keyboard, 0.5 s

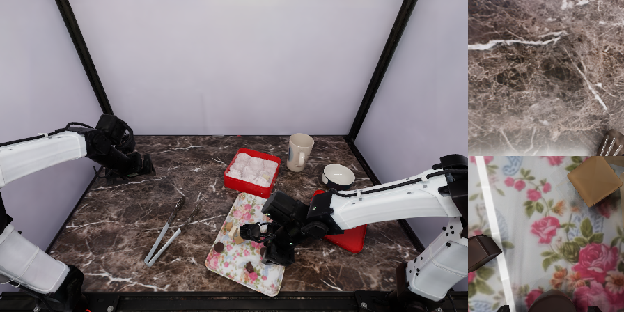R 96 629 308, -40 91 8, 19 0 98, 50. L -312 535 518, 19 90 39, 96 -26 13, 95. Camera 658, 0 65 76, 100 0 0

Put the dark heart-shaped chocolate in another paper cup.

R> a1 s1
